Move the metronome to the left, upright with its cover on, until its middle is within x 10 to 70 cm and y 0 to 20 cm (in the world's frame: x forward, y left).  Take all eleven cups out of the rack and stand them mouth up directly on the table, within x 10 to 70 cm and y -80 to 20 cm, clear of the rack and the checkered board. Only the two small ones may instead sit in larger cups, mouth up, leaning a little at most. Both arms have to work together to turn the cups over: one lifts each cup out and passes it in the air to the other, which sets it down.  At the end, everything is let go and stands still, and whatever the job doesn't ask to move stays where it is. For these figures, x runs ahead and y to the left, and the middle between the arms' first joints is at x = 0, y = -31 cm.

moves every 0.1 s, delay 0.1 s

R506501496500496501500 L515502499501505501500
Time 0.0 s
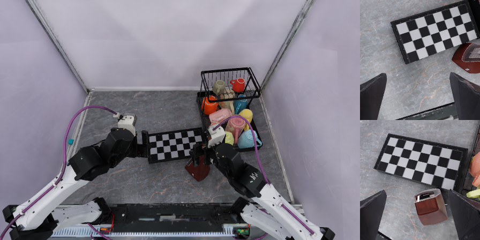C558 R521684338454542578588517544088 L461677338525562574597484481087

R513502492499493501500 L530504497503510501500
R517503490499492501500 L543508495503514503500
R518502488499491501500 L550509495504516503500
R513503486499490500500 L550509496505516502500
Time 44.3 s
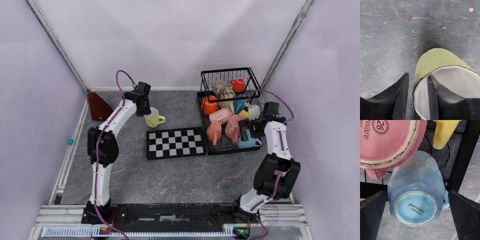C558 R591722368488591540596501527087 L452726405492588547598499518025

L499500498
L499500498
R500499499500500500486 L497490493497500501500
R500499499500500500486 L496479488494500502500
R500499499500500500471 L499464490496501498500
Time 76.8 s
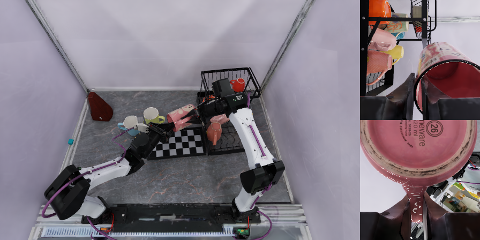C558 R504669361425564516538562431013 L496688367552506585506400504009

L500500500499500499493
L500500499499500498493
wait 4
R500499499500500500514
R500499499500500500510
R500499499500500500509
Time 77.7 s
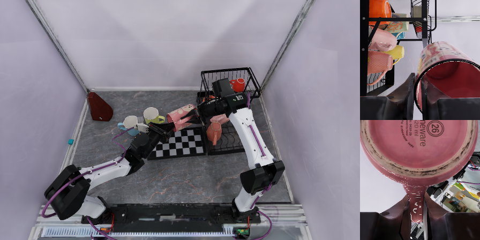C558 R503669361424563517537563432018 L497689367552507585506400505008

R503504497497501498500 L498494500501499498494
R503506499497501497500 L498489499503500499494
R503507499497501497500 L499488500504500499494
R503507499497501497519 L499488500504500499494
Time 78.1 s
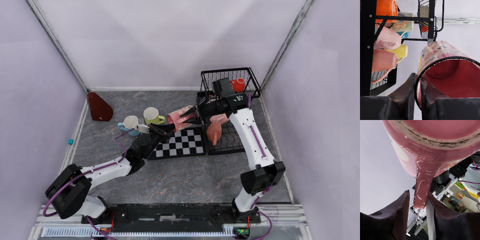C558 R503667361423562517537565434023 L497691367552510585506401508007

R503507499497501497519 L499488499504500499494
R502506500497501498515 L499488500504500499494
R502505501498501498500 L499488500504500498494
R501505502 L499488500503500498494
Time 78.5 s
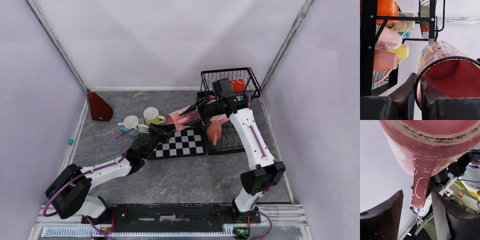C558 R503668360423562516537563432041 L496692367552510585507401508007

R501504502 L499488499503500497494
R500503502 L500488499503500497494
R512495496499499499500 L500489499503500497494
R523487489498498499500 L500492500502500498494
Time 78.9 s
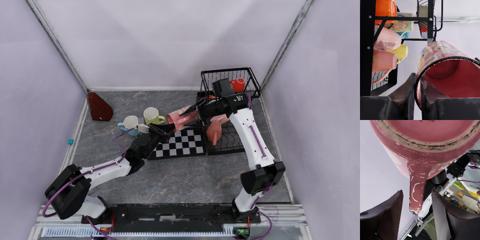C558 R504668360424563516538562432042 L496690367552509585507400506007

R527483485497497499500 L500495500
R535484489501498498500 L494506502498501504494
R538489490504497496500 L489515504495503509494
R539493493507497496500 L486521504493504513494
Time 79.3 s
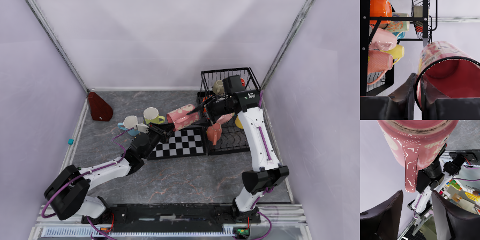C558 R512663358427565519540564434042 L496688367552507585506400504007

R540499499510498493500 L475526510490503517494
R539507503513499491500 L469528513488503520494
R534509504513499491500 L470525514487503520494
R532511505515499489500 L468517516487503520494
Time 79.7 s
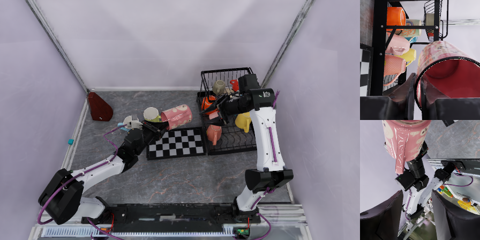C558 R525662359431568525544566439042 L487692371550517585518402510007

R531513506516498488500 L470510517488504520494
R531515508516498487500 L469508516488505520494
R531517512517498486540 L466508517488504520494
R531518515518498485540 L466510516487504520494
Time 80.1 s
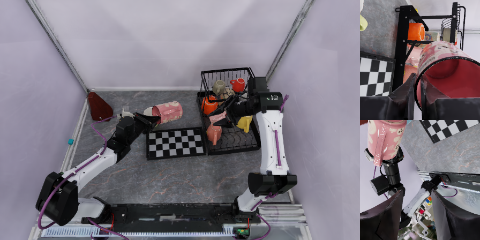C558 R534667360438572532551568447047 L475692379544531584533407517007

R530519517518498485535 L467513515485504520494
R530518518519497484508 L467516516484504521494
R531518520519497484505 L467522517482504521494
R531518521519498484500 L467527516481504521494
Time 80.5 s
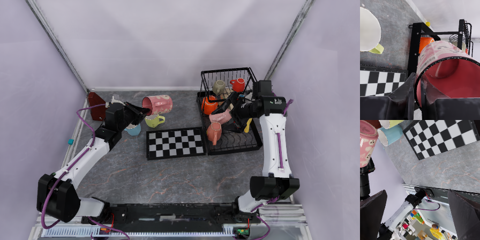C558 R542673363447575540561566456086 L463687387537540584547414520007

R531518522519498484500 L465529514480504521494
R531518522520498483500 L465527513480503521494
R530516522520498483500 L466524512480503519494
R530516523520498483500 L465523512480503519494
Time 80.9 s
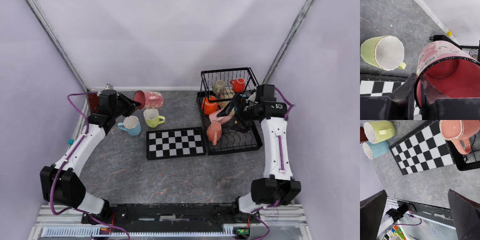C558 R551681366457576548571562466087 L451687395527553581561426528007

R531515525521498483500 L462525512480502520494
R531514525520498483500 L462527510480502519494
R532514526520498483500 L460530508479501520494
R533514527521498482500 L459532507478501520494
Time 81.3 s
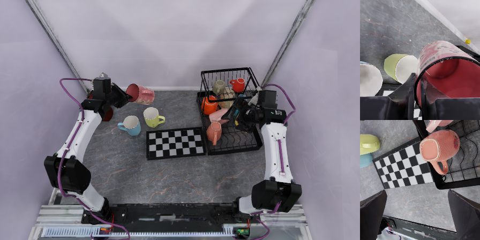C558 R558688370466575557580555475087 L440685403517561577572439532007

R531512525521498483500 L462532504478501519494
R532513526522498482500 L460535503478501520494
R533511527523498481500 L458538501477500521494
R530507526522498483500 L463538498477501518494
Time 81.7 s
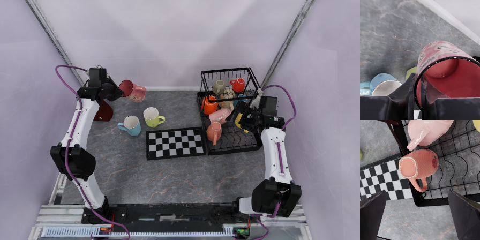C558 R566696374475571566587546484087 L428686411504569573581455537007

R533509528523498481500 L461543494475501519494
R536509530525498480500 L459549489473501521494
R531505526522499483500 L468546484475501517494
R533505527523499481500 L472551480474501517494
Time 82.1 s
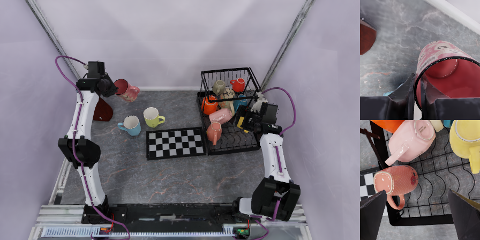C558 R575704379483565574594534492087 L418690417491574567587473541007

R535503529525498480500 L477554476474501516494
R529502525522498482500 L483546477477501513494
R529502523521499483500 L489550479479501510494
R527499525520499484500 L493552480480501508494
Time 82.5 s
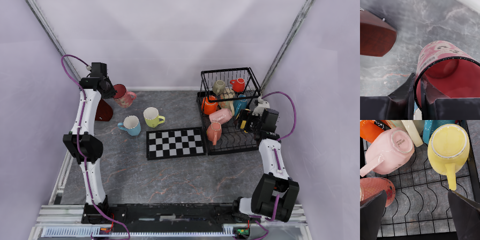C558 R582709383490555583598521498087 L412698417482579559589489543007

R526503523519499485500 L496554481481501506494
R523505519515499488500 L497553482482501505494
R518503515512499490500 L498548482484501504494
R513500512510499492500 L500544481485501503494
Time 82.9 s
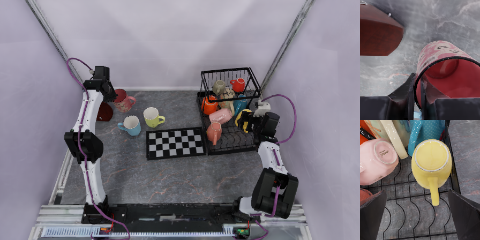C558 R589712388495546589600510501087 L410705416478582554590495544007

R509500510509499494500 L500541480485501502494
R508503507507500496500 L501535478486501502494
R507506506505500497500 L501529479487501502494
R507505505505500498500 L501528478487501501494
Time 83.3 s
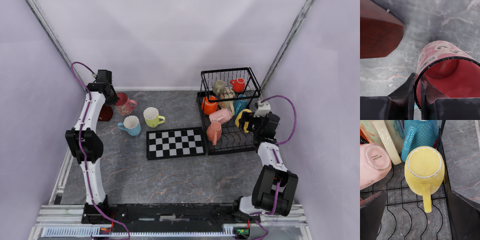C558 R591712390497542591600505502087 L410712415478583551590497544007

R507505505504500498500 L501525477487501501494
R507506504504500498500 L501524476487501501494
R505505503504500498500 L501521476487501501494
R504503503504500499500 L501518476488501501494
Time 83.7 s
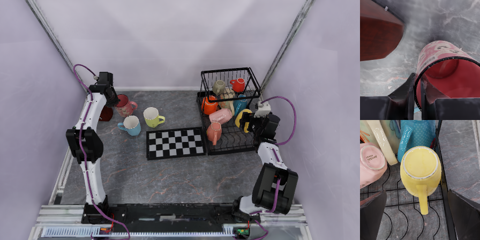C558 R592714390498541591600503501087 L410716415478584550590497544007

R503502503503499499500 L501515477488501501494
R503500503503500499500 L501515477488501501494
R503501503503500499500 L501513476488501501494
R502500503503500500500 L501513476488501501494
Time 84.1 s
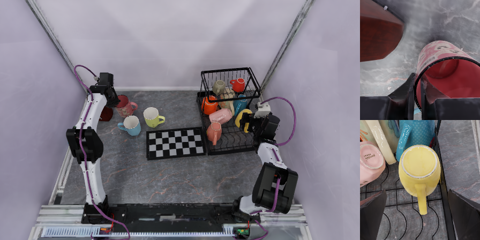C558 R592714390498540592600502502087 L410717415478584550590497544007

R502501502 L501513476488501501494
L501512477489501501494
L501510479490501501494
L501508482491501501494
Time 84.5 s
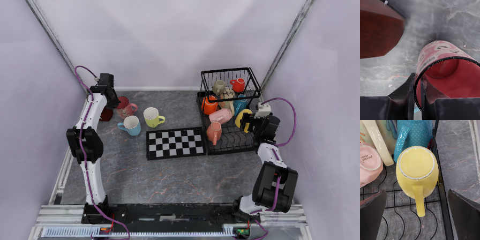C558 R593715391498539592600502501087 L410719413478586547590499544007

L500503487494501501494
L499501491496500501494
L498499496
L499498499
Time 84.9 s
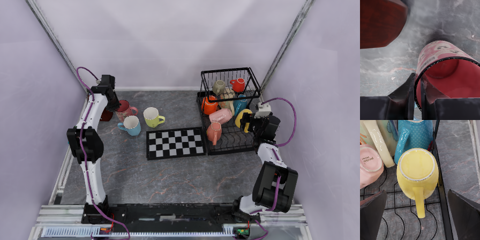C558 R593714391498538593600501502087 L411720410478588541590502543007

L499497501
L499497502
L500497503
L500497503
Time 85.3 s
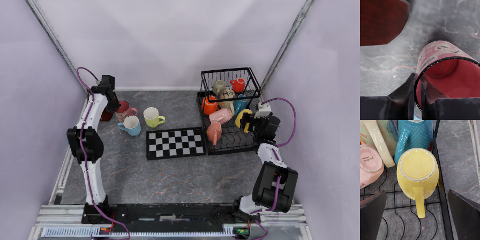C558 R593714391498538593600501502087 L410721409477589540590504543007

L500497503
L500497503
L500497503
L500497503
L500497503
L500498502
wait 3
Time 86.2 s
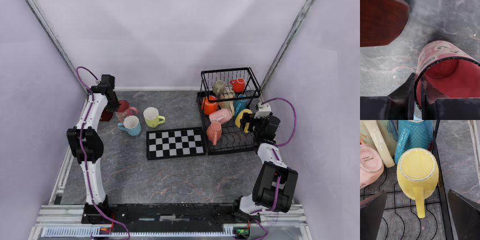C558 R593714391498538593600502502087 L410720409477589541590503543007

R501506510501501499500 L500504503501500500494
R503511520502503498500 L500508504502500499494
R502518529502503498500 L500511504
R503515535503503498500 L500515501
R502502537505502497500 L500515497
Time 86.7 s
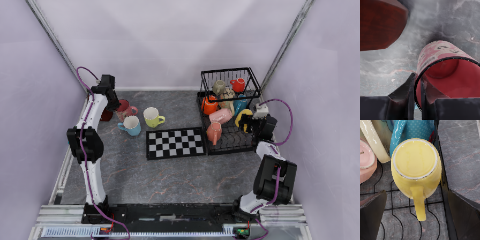C558 R593724393498543590600504501087 L411721411477588543590502544007

R504488539508502496500 L500512495498501500494
R505481533509502496500 L500506496
R504481527508501496500 L500503497
R504483520507501497500 L500503497500500499514
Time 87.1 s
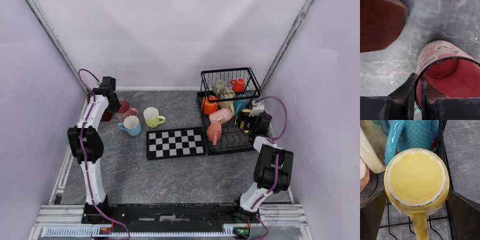C558 R593728400498543590600503500087 L410724410477588542590503543007

R503484516506501497500 L500503497500500499507
R503485513506501497500 L500503497499500499506
R503486512505501497500 L500510494497500500500
R503486512505501497500 L500520491493500500500
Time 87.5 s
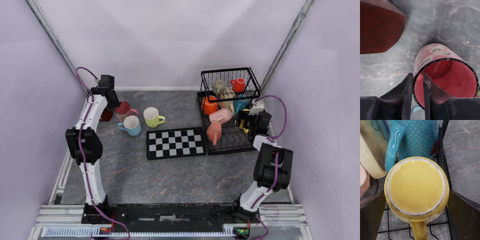C558 R593727402498542591600503501087 L411719412478585547590500543014

R504486512505501497500 L500524491492500500500
R503487510505501497500 L500518493494500500500
R503489507504501498496 L500516494494500500512
R502492504503501498500 L500516494494500500512
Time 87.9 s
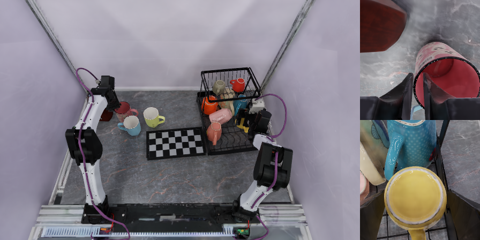C558 R593725404499540592600502500087 L411720411477586546590501543015

R500496502 L500513496495500500510
R499498500 L500509497497500500500
L500503499
L500497500
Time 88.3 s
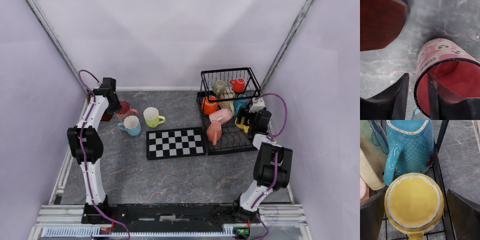C558 R594724405501538593600501499084 L411724409478588541590503543026

R500500499500499500486 L500487495498500499500
R500500499500500501486 L500478489495500499500
R500500499500500501471 L503463490497501497500
R501501499499500500476 L506453495501501495500
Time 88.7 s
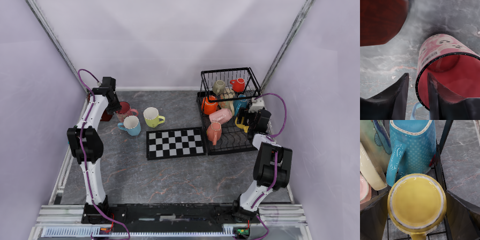C558 R593724405500537593600501500074 L411722408478589539590503543026

R502500498499500500477 L507456495501501494500
R501496498499500501477 L512459491503502490500
R500492497498500501490 L516461488505503486500
R499490497497500501490 L517467486505503484500
